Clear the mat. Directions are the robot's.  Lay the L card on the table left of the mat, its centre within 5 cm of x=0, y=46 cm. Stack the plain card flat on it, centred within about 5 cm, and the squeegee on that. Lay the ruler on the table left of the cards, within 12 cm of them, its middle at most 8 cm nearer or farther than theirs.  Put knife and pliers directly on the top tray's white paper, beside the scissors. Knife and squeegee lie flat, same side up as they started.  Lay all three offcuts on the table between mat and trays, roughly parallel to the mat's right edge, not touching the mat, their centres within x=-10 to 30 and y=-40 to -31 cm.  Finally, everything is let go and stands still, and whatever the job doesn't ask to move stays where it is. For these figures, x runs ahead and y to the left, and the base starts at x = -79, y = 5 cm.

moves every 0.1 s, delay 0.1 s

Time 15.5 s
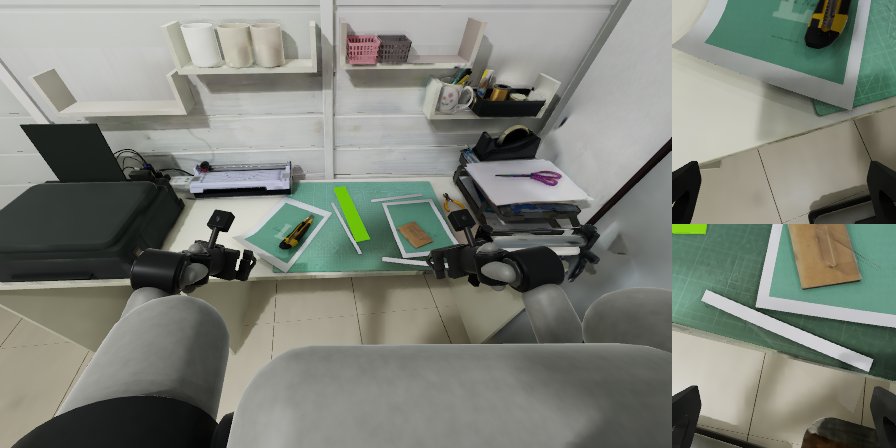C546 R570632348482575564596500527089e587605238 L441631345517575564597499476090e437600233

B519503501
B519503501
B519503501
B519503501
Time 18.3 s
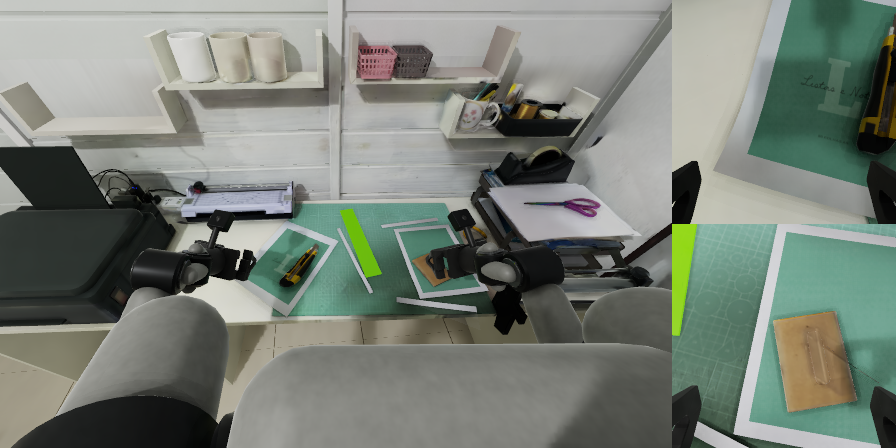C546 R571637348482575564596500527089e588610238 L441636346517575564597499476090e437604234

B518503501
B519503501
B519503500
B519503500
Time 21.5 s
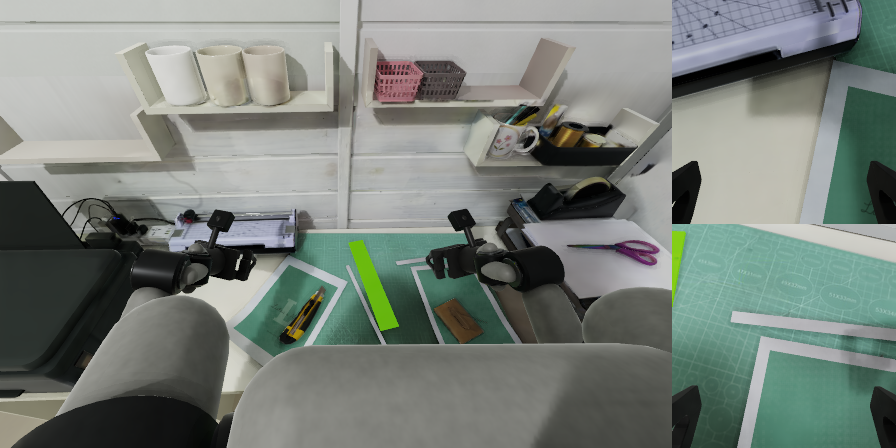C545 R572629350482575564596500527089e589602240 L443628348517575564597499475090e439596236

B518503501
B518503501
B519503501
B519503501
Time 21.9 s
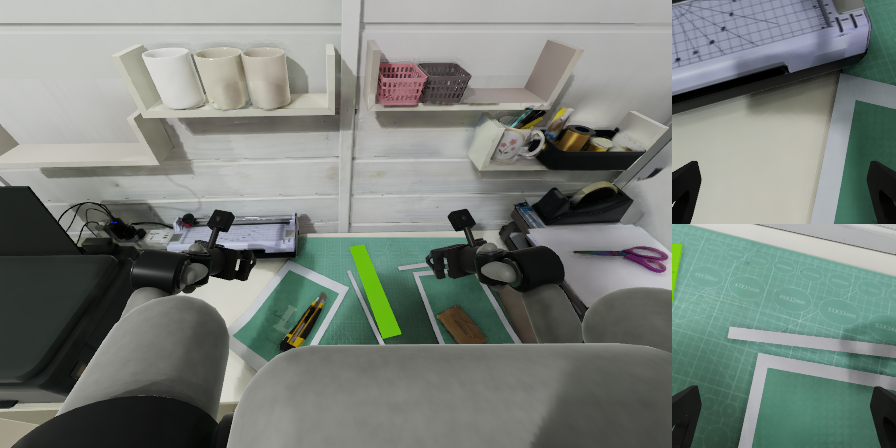C546 R568630349482575564596500527089e585603239 L439629347517575564597499475090e434598235

B519503500
B519503500
B519503501
B519503501
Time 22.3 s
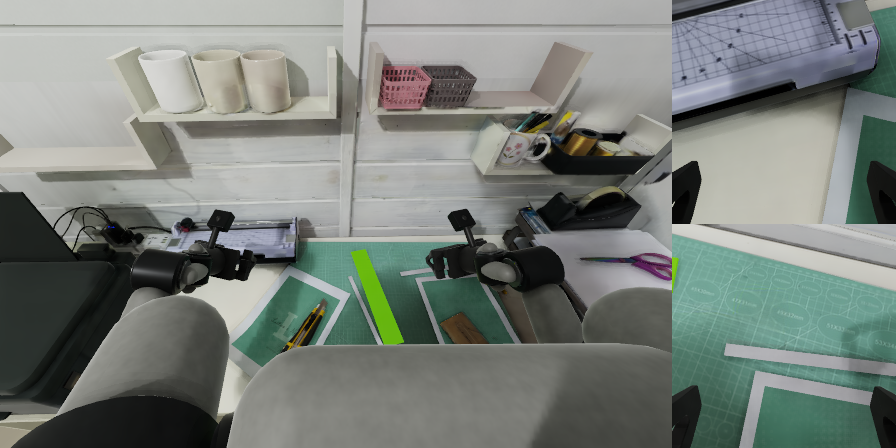C546 R571631350483575564596500526089e587604240 L442631349518575564597499474090e436599238

B519503501
B519503500
B518503500
B513502501
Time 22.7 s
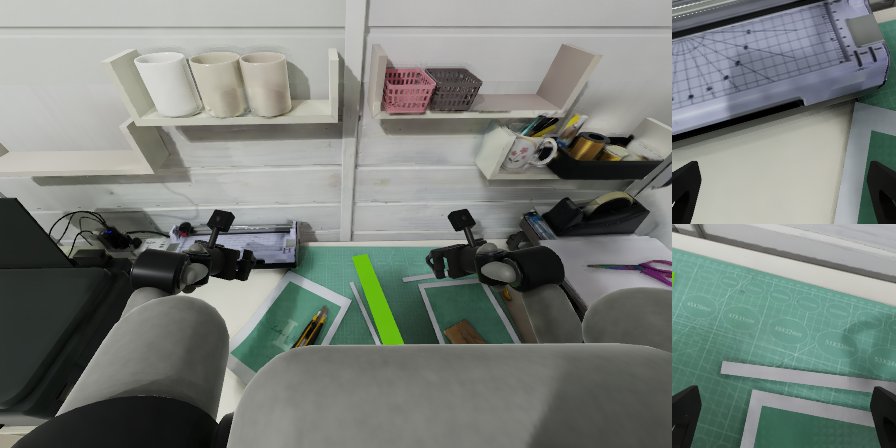C545 R571631350482575564596500527089e588604240 L442631349517575564597499475090e437599236

B509502500
hold
hold
hold
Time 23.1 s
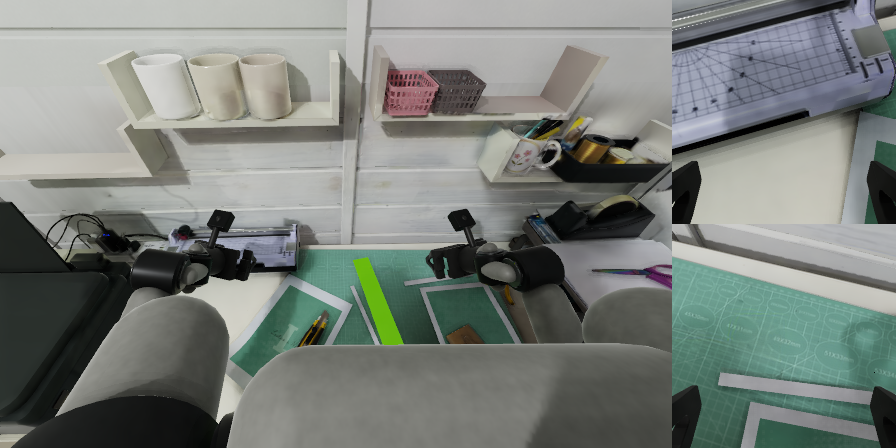C545 R569627352482575564596500527089e586600242 L439627350517575564597499475090e435595238

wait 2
R503500500498496499500
R505501499497492498500
R511502498495485496500
R514505496493479494500
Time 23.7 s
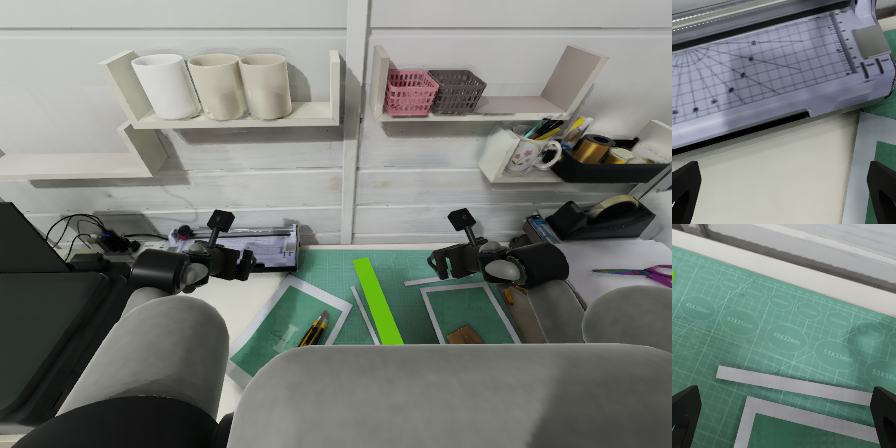C545 R569628351478577560594499535089e592596244 L439627350517575564597499475090e435595238

R519506496491473491500e561444516
R520506495490469490500e558433521
R524506494490468489500
R523507492490468489500
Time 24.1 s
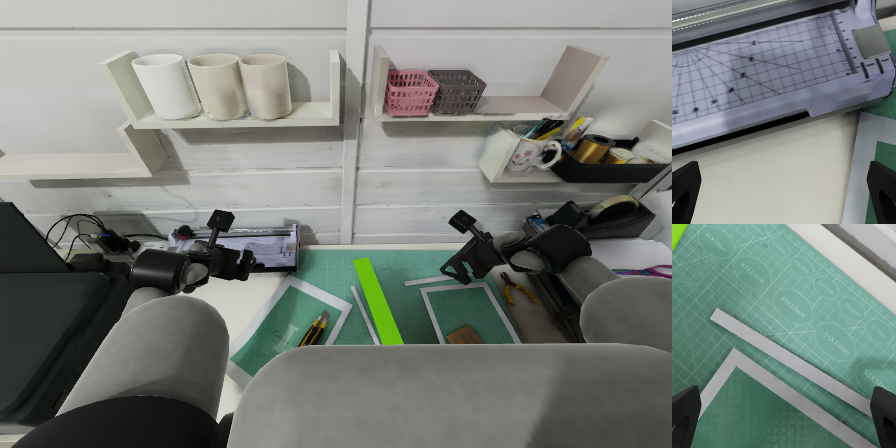C545 R576631350467586539573497569089e612577250 L439627350517575564597499475090e435595238

R525507493490469489500
R525505495490469489500
R525502497491469489500
R523501498491468490500
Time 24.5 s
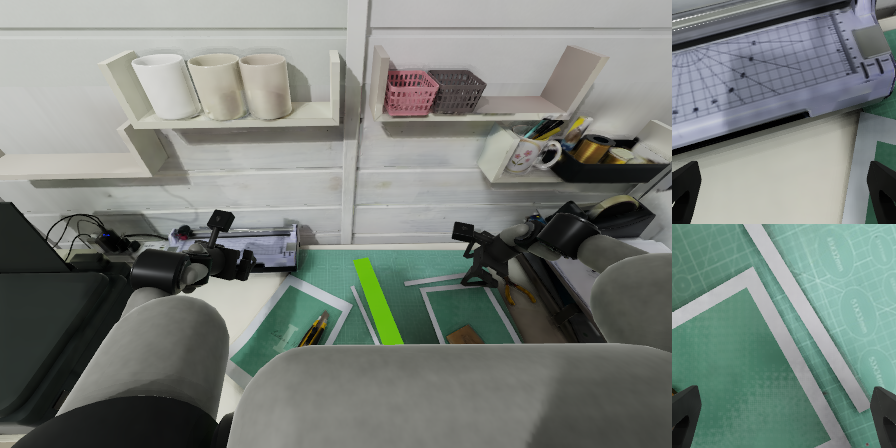C545 R584635346468594510534502594089e620559259 L439627350517575564597499475090e435595238

R522503498494469490494
R519506498497469490494
R517510495500469488486
R518512494504469488489
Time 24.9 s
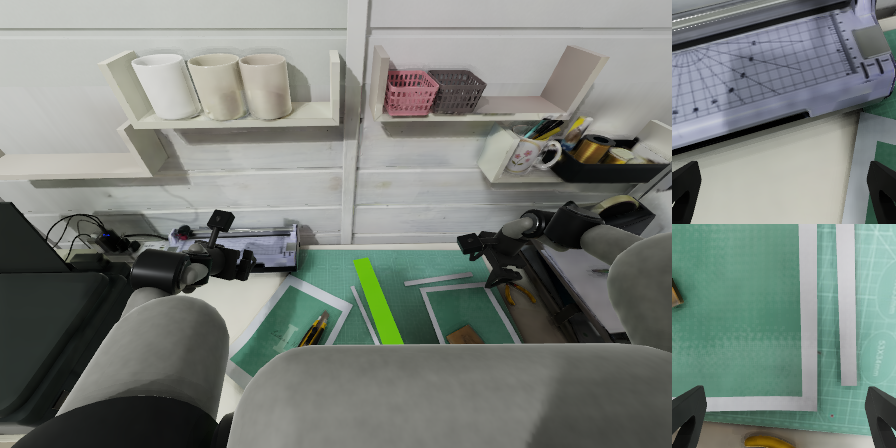C545 R594637345485598492490506599081e619556264 L439627350517575564597499475090e435595238

R519511494505469488483
R523512494505470487489
R523514493505470487483
R521515492505469488489
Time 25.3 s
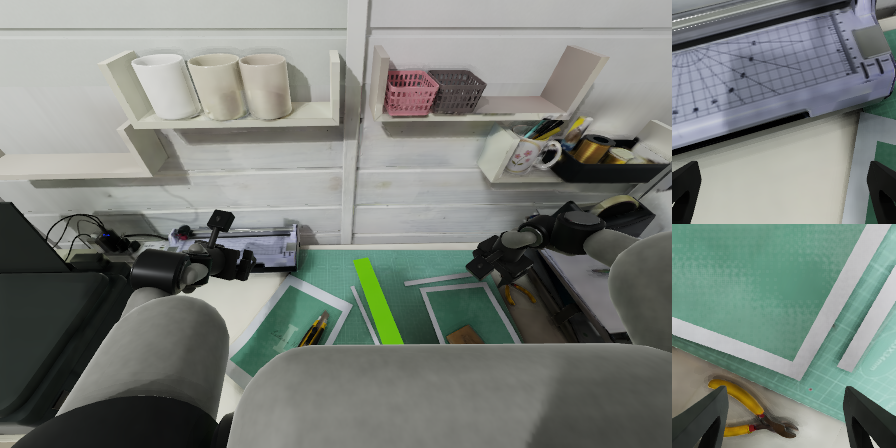C545 R602641344505600498448504585058e619555264 L439627350517575564597499475090e435595238

R521515491504469488483
R521514491504470487489
R519513492504473488486
R515512491503475490492
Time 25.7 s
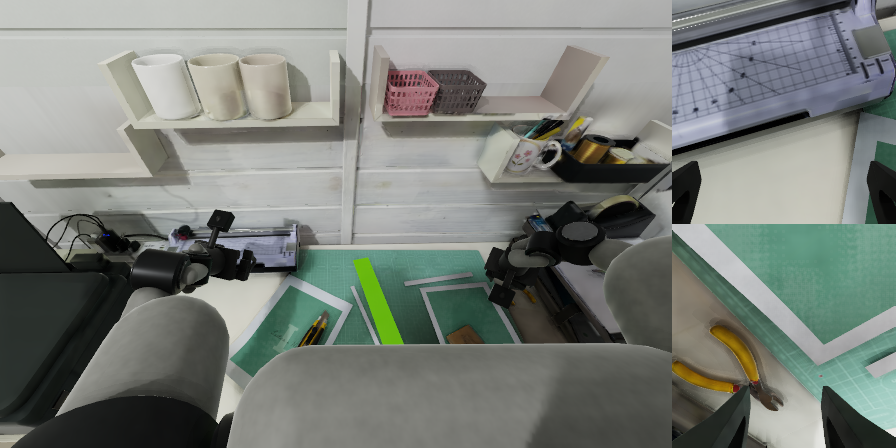C545 R611646343522597513418511556035e620554262 L439627350517575564597499475090e435595238

R508508494502482494493
R506505495501488496500
R502502498501493498500
hold
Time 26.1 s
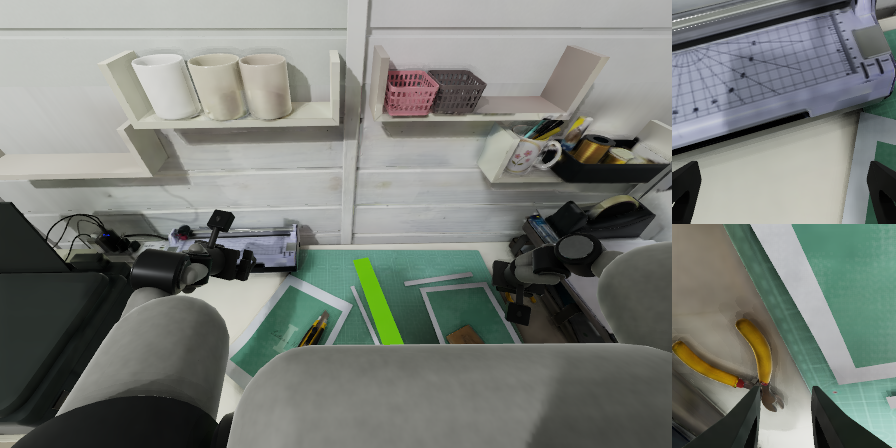C545 R615649341526594521409517536027e620554260 L439627350517575564597499475090e435595238

hold
hold
hold
hold
hold
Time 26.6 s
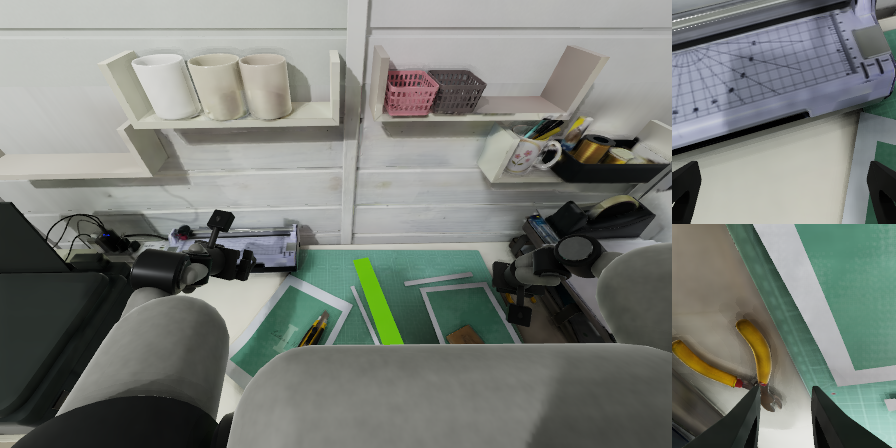C545 R614650341526594522408518535027e621554260 L439627350517575564597499475090e435595238

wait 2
R502501499
R505503499
R505503498
R506503498
R507504498500500499500
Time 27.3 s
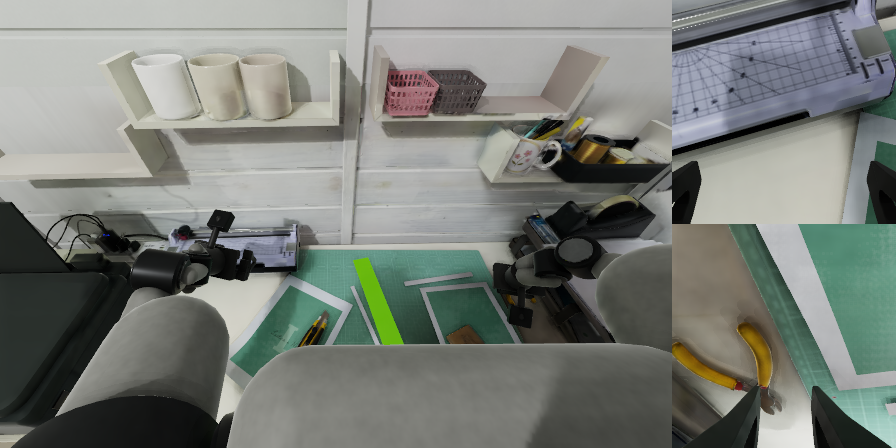C545 R615650340526594522407517534027e621554260 L439627350517575564597499475090e435595238

R508505498
R507506498
R507505498
R506505499
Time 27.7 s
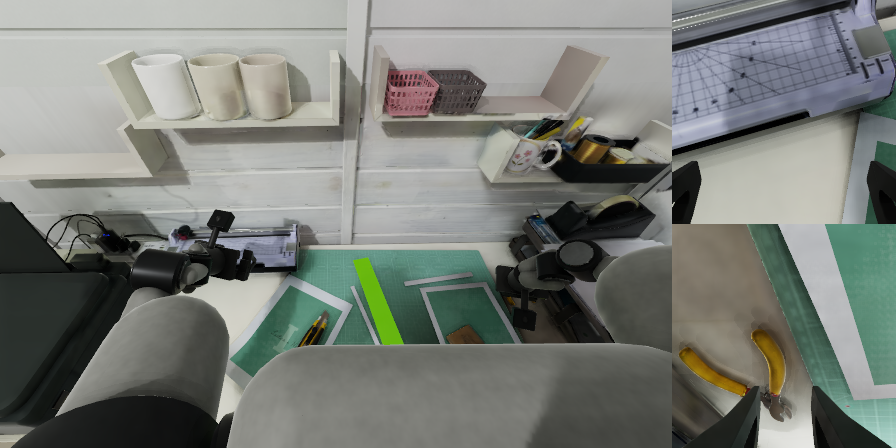C545 R618652340527594523407519533027e620555260 L439627350517575564597499475090e435595238

R506505499499500500500
R506506499
R504504500
R504504503
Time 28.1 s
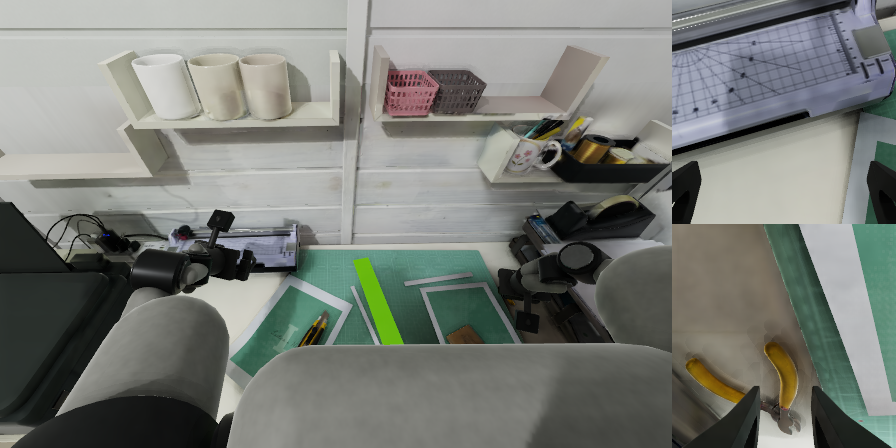C545 R620654339527594522407519532027e620556260 L439627350517575564597499475090e435595238

R504504505
R503503504
R501501507
R503502508
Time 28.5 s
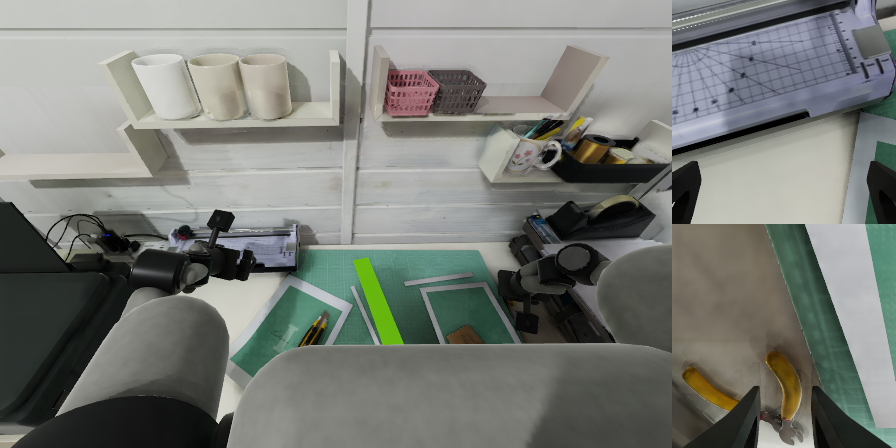C545 R621656339527594521407519532027e619559260 L439627350517575564597499475090e435595238

R501501506
R501501506
R502501507
R502502506
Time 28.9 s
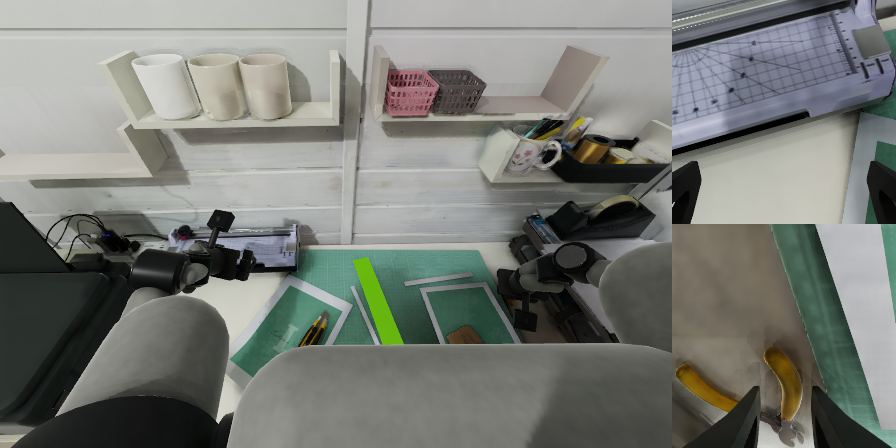C545 R621657341527594521407520532027e618561261 L439627350517575564597499475090e435595238

R500501504
R500501502
R500501501
R500502501
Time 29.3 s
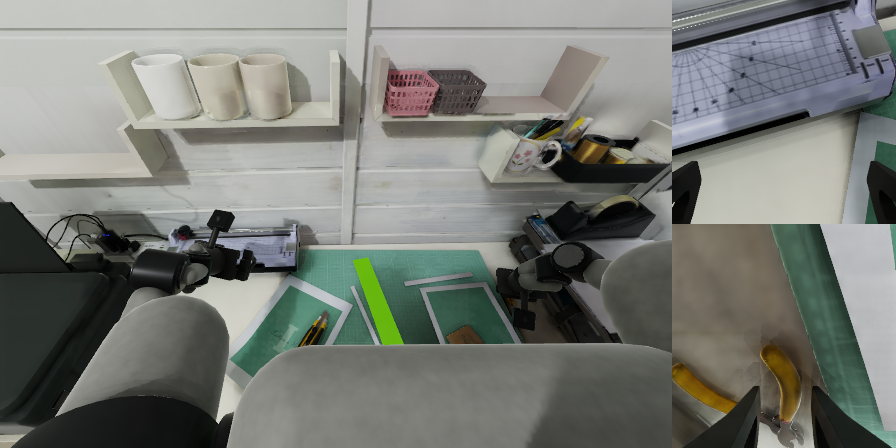C545 R622658342527594522407519532027e617562262 L439627350517575564597499475090e435595238

R500502501
R500503501
R501502501
R500502501
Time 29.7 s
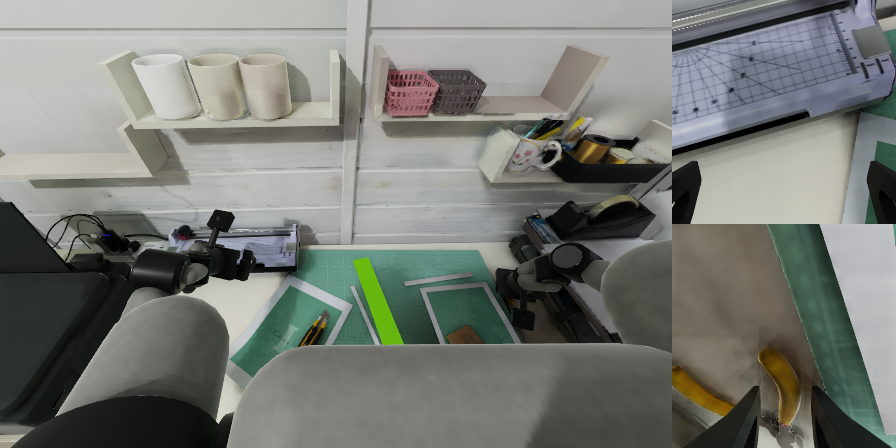C545 R622659342527594522407519532027e617563262 L439627350517575564597499475090e435595238

R500502501
R500502501
R500503501
R500500500
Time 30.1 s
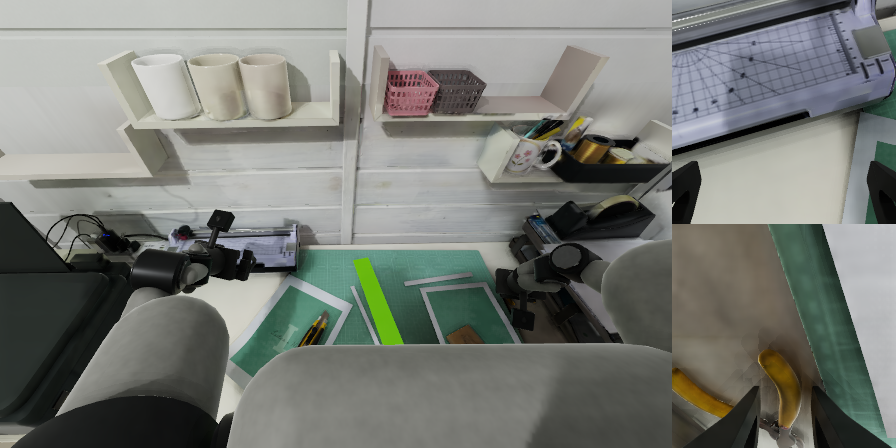C545 R622659343527594522407519532027e617563262 L440627350517575564597499475090e435595238

R500500500500500500500
hold
hold
R499501500500500500473
R499502500500500500473
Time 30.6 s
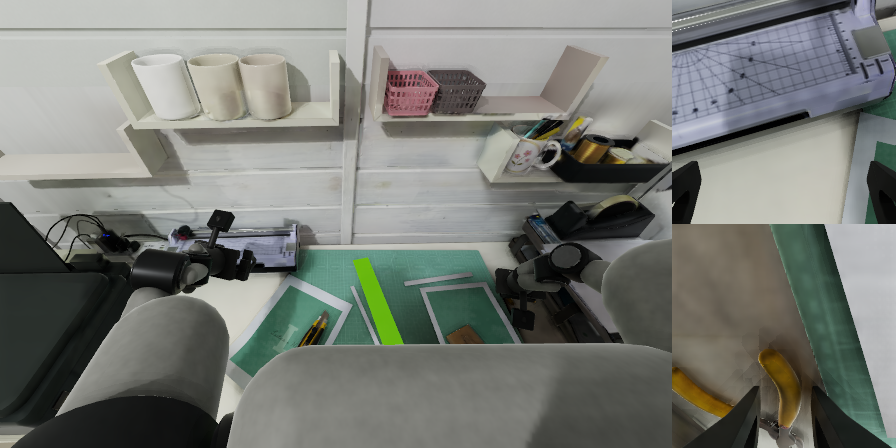C545 R622659343527594522407519532027e617563262 L439627350517575564597499475090e435595238

R500501500500500500488
R500501500500501500489
R500501500500501500489
hold
hold
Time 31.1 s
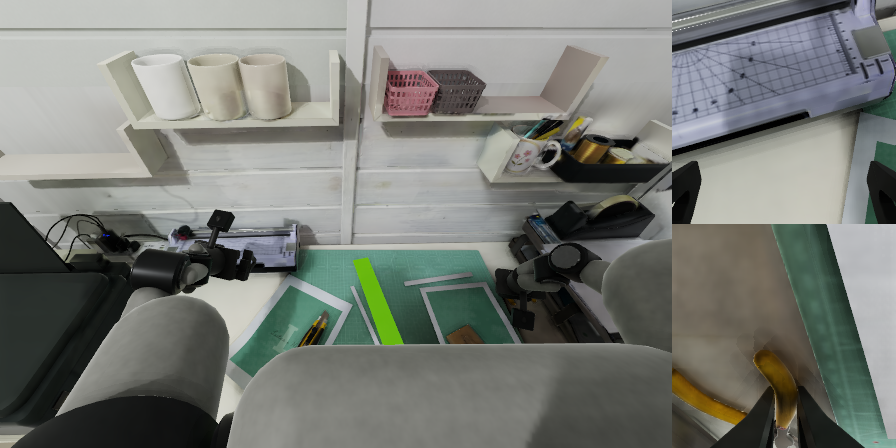C545 R622659343527594522407520531012e617563262 L439627350517575564597499475090e435595238

hold
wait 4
R495493497
R490485495
R478473490
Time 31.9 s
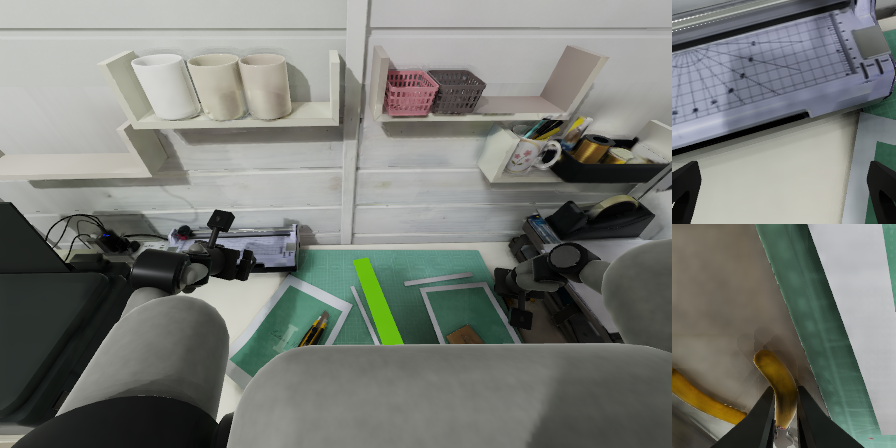C545 R620658342526594522407518533012e617562262 L439627350517575564597499475090e435595238

R473464488500501499490
R478450484500511499490
R490438482500520498490
R505430481499525496490
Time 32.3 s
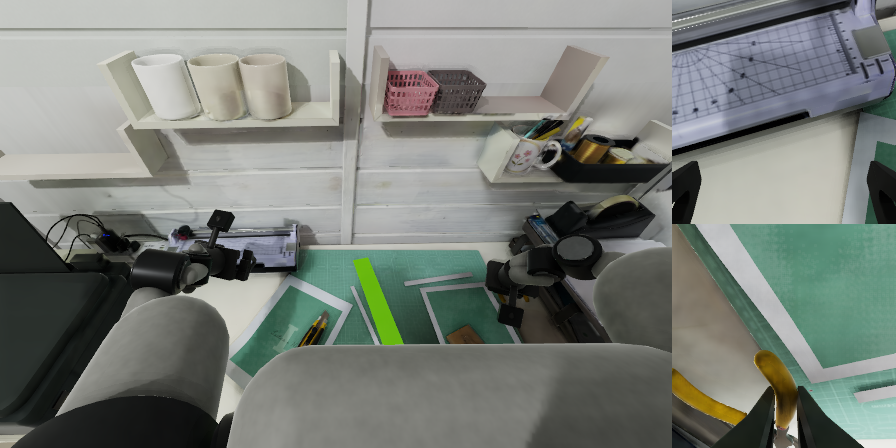C545 R607644337526595519411515544012e622546260 L439627350517575564597499475090e435595238

R510425485499528496490
R516431491500528496490
R518440494501526497490
R533463494501527498490
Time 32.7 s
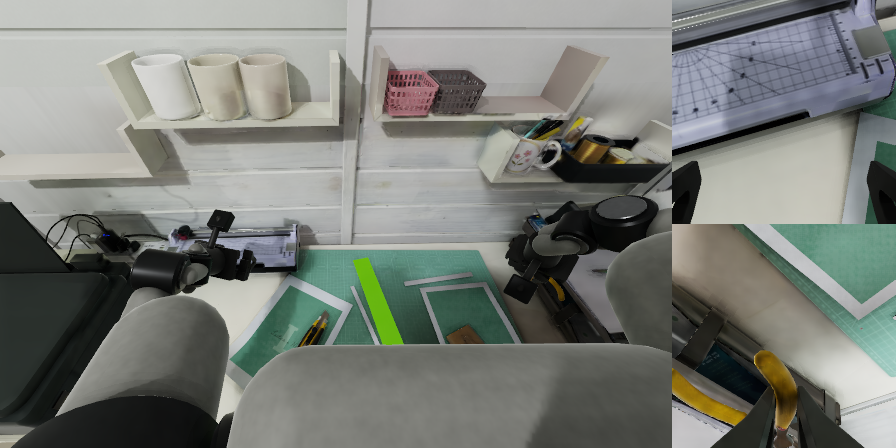C545 R610618330532595505437517576012e621517260 L439627350517575564597499475090e435595238

R546479496500528498490
R563491496499532498490
R569496495499534499490
R570497498501534499490
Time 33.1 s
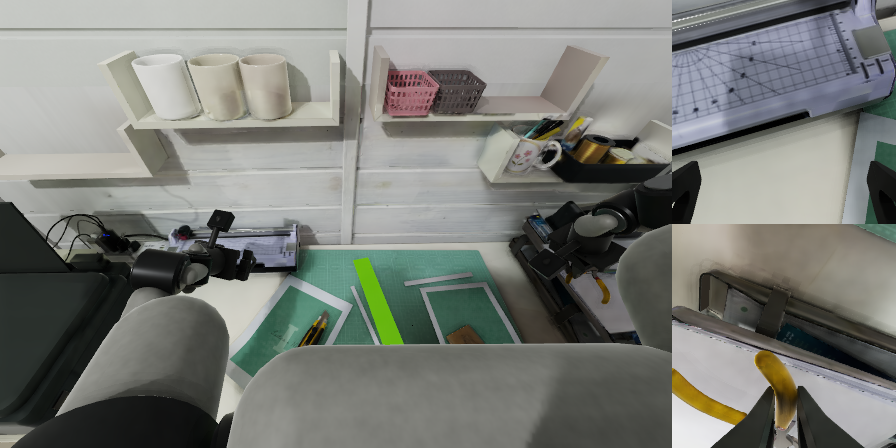C545 R627612328533594492469519593012e619511258 L439627350517575564597499475090e435595238

R566498500501534499490
R553503499500528500490
R540509499500522501490
R519514499500512501490
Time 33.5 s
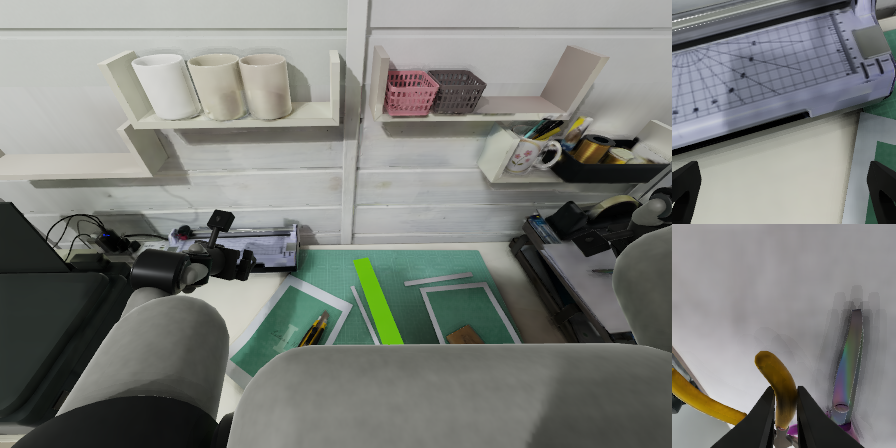C545 R657612327527594477519518596012e621520260 L439627350517575564597499475090e435595238

R506516500500504501490
R500513502
R501509502
R501502502
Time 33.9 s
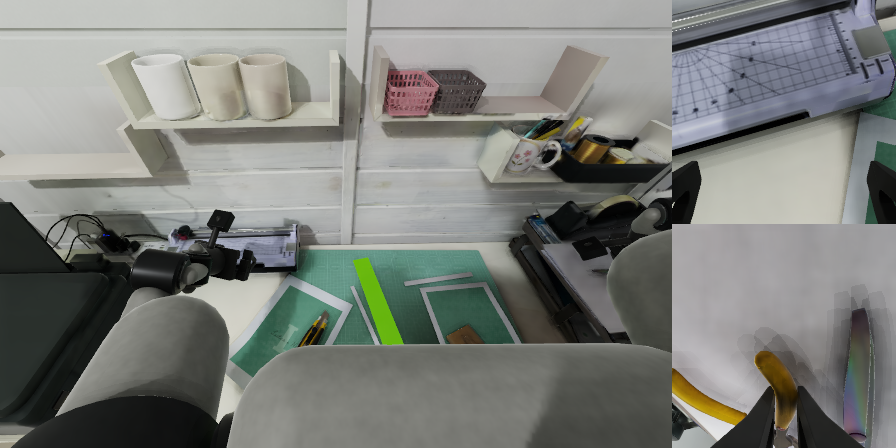C545 R660619326523594475527518595012e622528261 L439627350517575564597499475090e435595238

R501498503
R501497502
R501497502
R501497502
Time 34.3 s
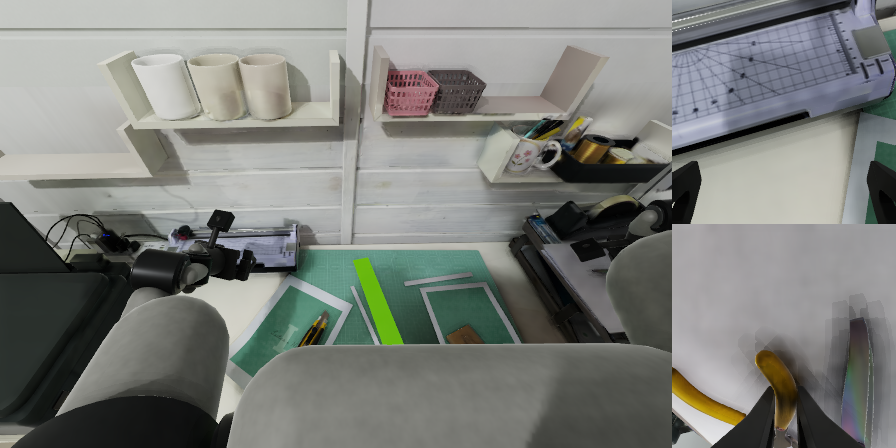C545 R660620326523594475527518595011e623529262 L439627350517575564597499475090e435595238

R501496502
R501497501
R501497501
R501497501
R500498500
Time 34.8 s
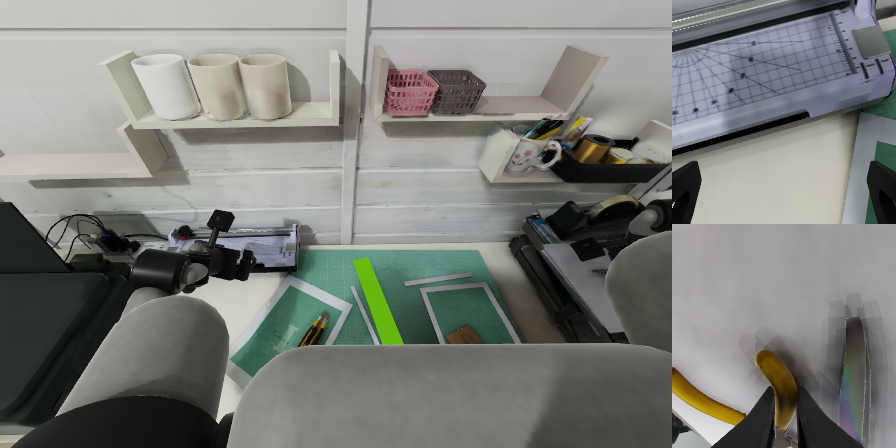C545 R660620327523594476526518595011e623530262 L439627350517575564597499475090e435595238

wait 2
R500499500500500500514
R500499500500500500512
R500499500500500500510
hold
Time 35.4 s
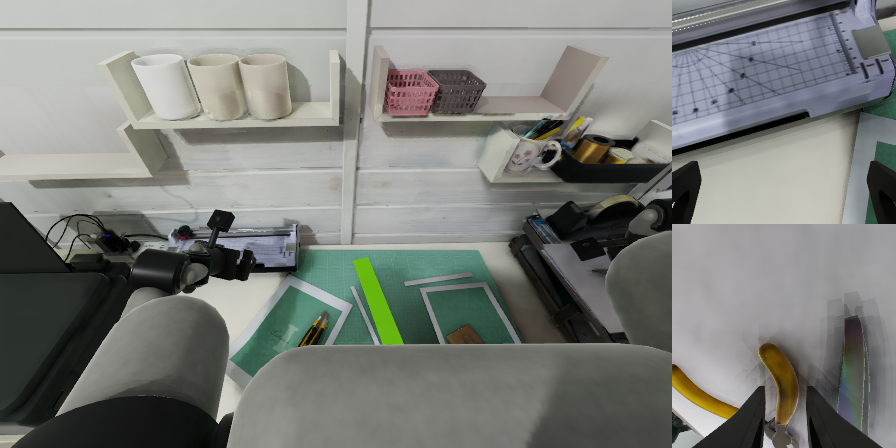C545 R660620327523594476526518595021e623530262 L439627350517575564597499475090e435595238

hold
hold
R500490500
R500482500
R494472501500498500500
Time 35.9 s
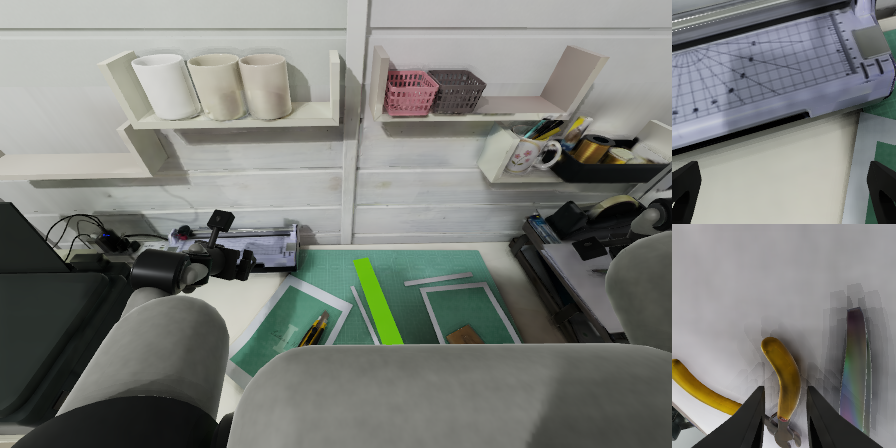C545 R661618326523594475527518595022e622527261 L439627350517575564597499475090e435595238

R487468501501495501500
R470478501503487504500
R457489501505480506500
R440498499506475508500
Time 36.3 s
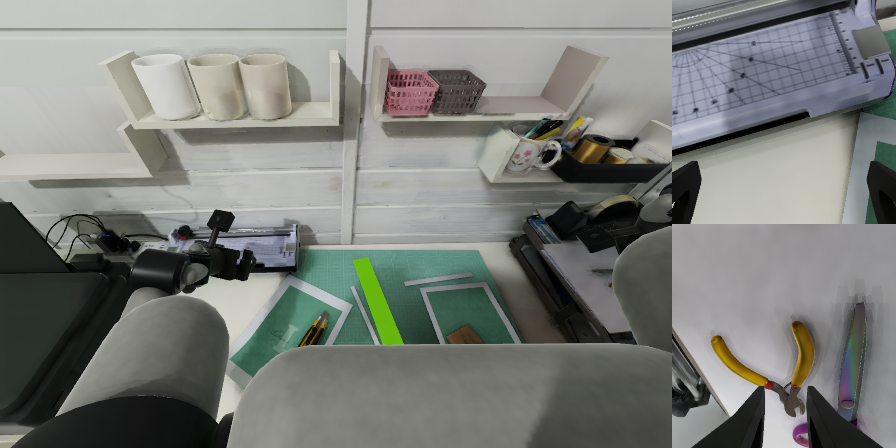C545 R652609326523595480514517598022e620515260 L439627350517575564597499475090e435595238

R435500498507472509500
R433498499507471509500
R435497500507472507500
R432502498506475506500
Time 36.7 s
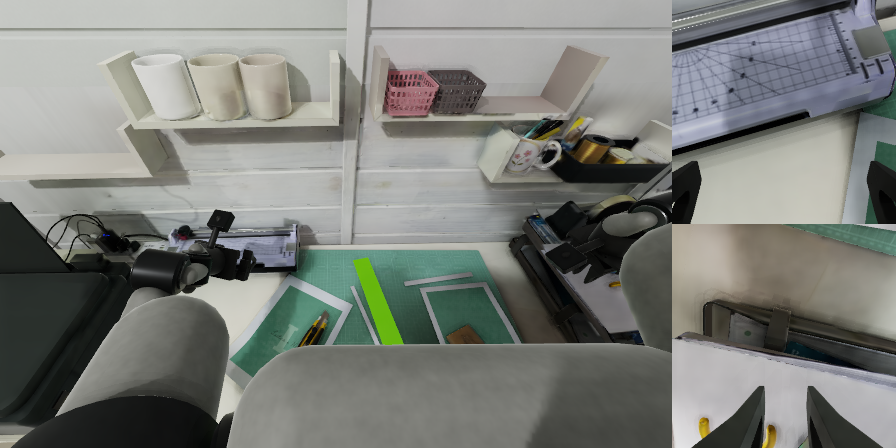C545 R625610325515599496473508596022e617505257 L439627350517575564597499475090e435595238

R431505495504478506500
R432509493503484504506
R434512492503489501506e508519500
R433515490502491500508e513537499
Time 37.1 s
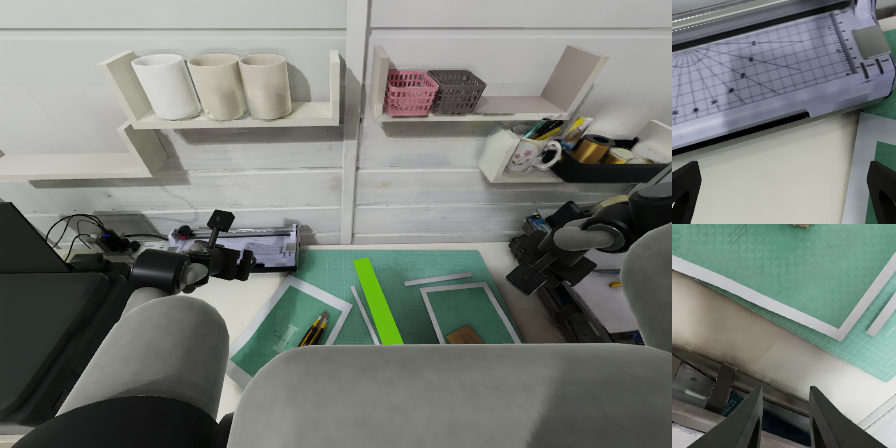C545 R598613323510599505446501584025e616505256 L439627350517575564597499475090e435595238

R428515491501492501506
R426509499503491501507
R425506502504491501505
R425507500504491502507
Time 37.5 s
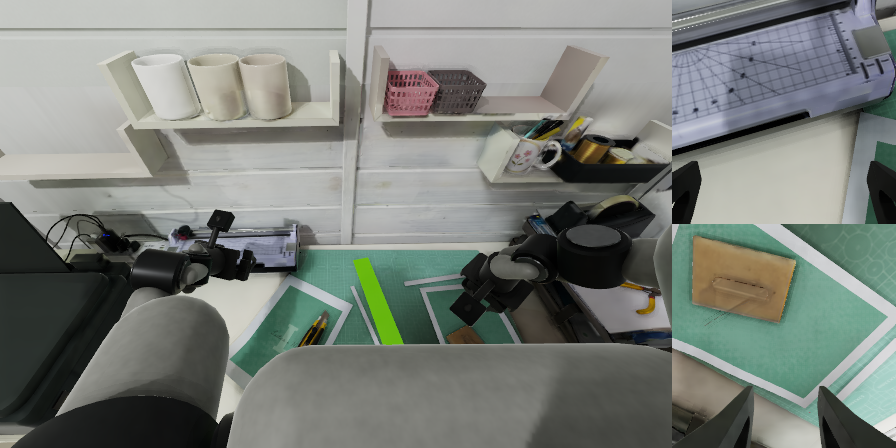C545 R576621317511599504438503579033e620520257 L439627350517575564597499475090e435595238

R426509497503491502505
R426510493502492501507
R425513490501492501505e471552541
R426516488501492502507e462543545
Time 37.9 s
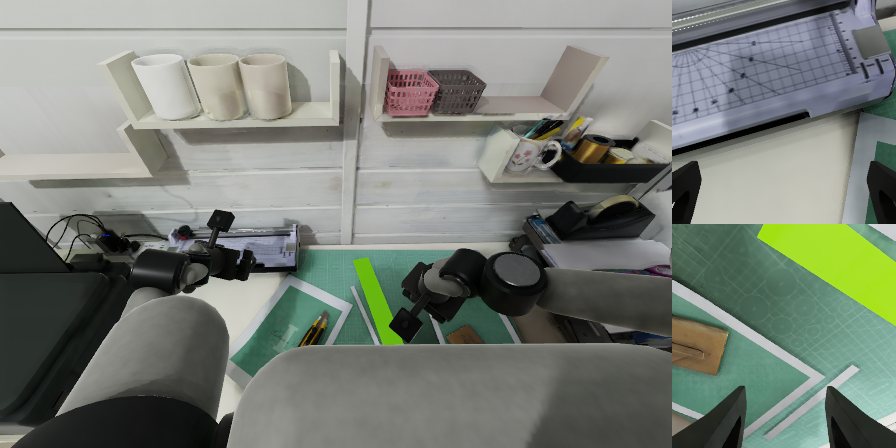C545 R544627314510599509428501570042e615546270 L439627350517575564597499475090e435595238

R429510497503492500505
R427507500504492501508
R426511492502492501506e442530540
R427513488501492501507e437522538
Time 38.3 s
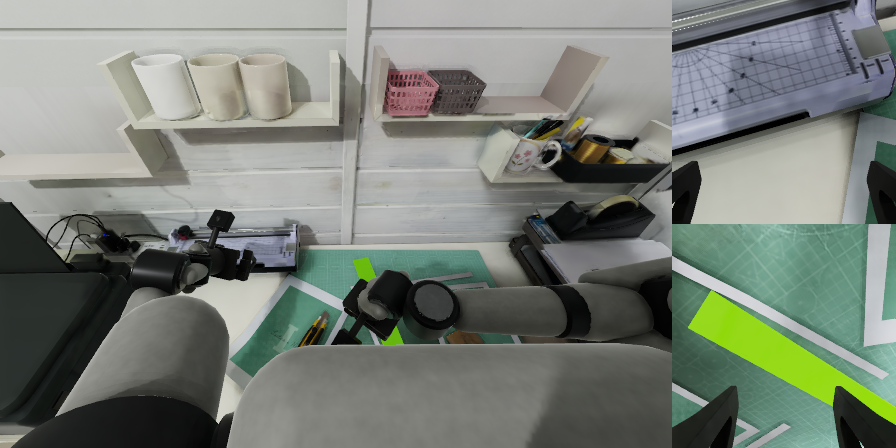C545 R520632311510599512422500562050e600562284 L439627350517575564597499475090e435595238

R427510492502491500505
R433506494502493501506
R439508490501494501500e442509517
R456507489500495500500e455498515
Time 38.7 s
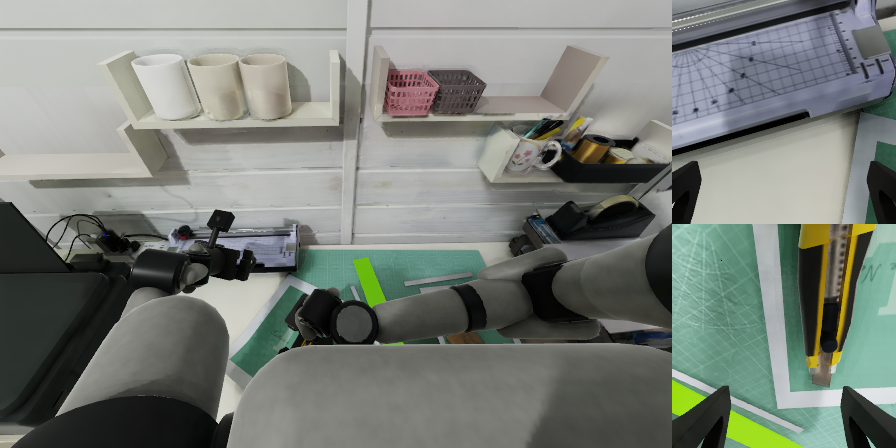C545 R491639306509599514415500553058e574571296 L439627350517575564597499475090e435595238

R468501497501496501500
R482496502
R494499501e494495503
R498499501e497495503
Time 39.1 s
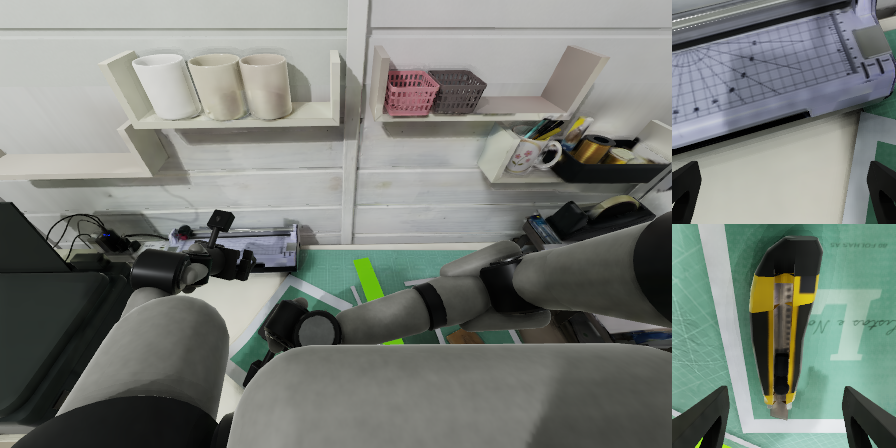C545 R480641304509599514413501548059e563572299 L439627350517575564597499475090e435595238

R500499503
R498498501
R498499501
R498499501
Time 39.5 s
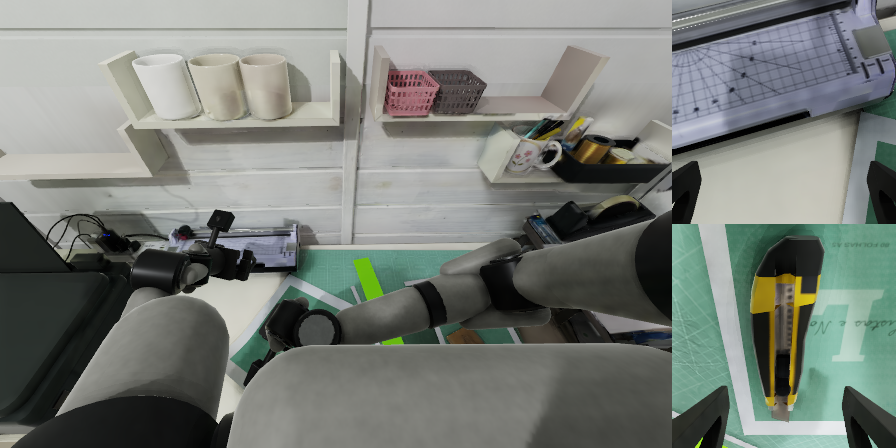C545 R481641304509599514413501549059e562571299 L439627350517575564597499475090e435595238

hold
hold
hold
R501507500496501502500
R502515499493502504500
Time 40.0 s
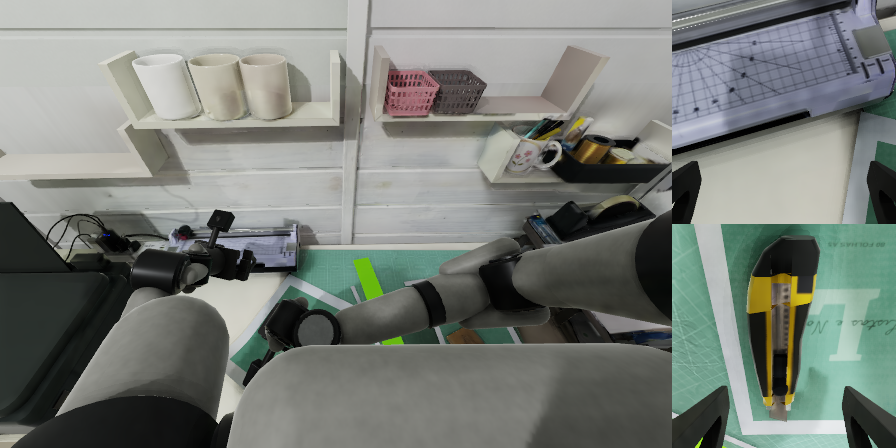C545 R480641304508599514413500549059e563572299 L439627350517575564597499475090e435595238

R505526499490502505500
R509535497488502505500e512508492
R507530497492501503500e505504495
R504519500497500500500
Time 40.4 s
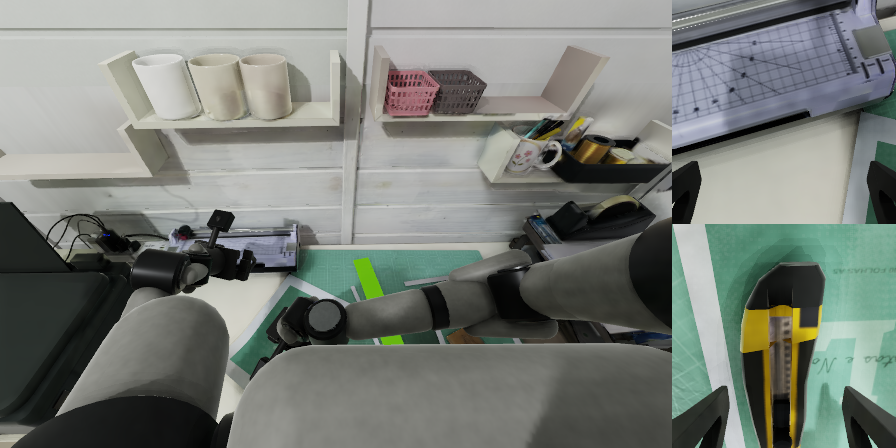C545 R480650304501600502414499551059e566575297 L439627350517575564597499475090e435595238

R499512500
R497511499
R497506499
R498501499
